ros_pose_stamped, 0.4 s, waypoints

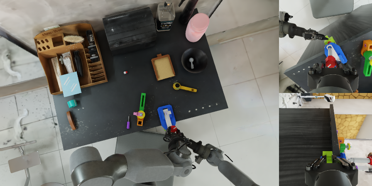R 359 -85 -51, 37 93 -1, -3 2 100, 18. L 387 -72 111, 38 -4 -92, 12 99 0, 35. Camera 421 114 1150, 12 1 -99, 14 -99 1
right_pose: {position: {x: 0.3591, y: -0.0848, z: -0.0512}, orientation: {x: 0.122, y: 0.699, z: 0.689, w: 0.148}}
right_gripper: {position: 0.0181}
left_pose: {position: {x: 0.3873, y: -0.0721, z: 0.1108}, orientation: {x: 0.060, y: 0.979, z: -0.010, w: 0.195}}
left_gripper: {position: 0.0353}

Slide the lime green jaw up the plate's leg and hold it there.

right_pose: {position: {x: 0.3641, y: -0.0852, z: -0.0478}, orientation: {x: 0.123, y: 0.696, z: 0.691, w: 0.152}}
right_gripper: {position: 0.0037}
left_pose: {position: {x: 0.3862, y: -0.0716, z: 0.1034}, orientation: {x: 0.061, y: 0.979, z: -0.009, w: 0.194}}
left_gripper: {position: 0.0206}
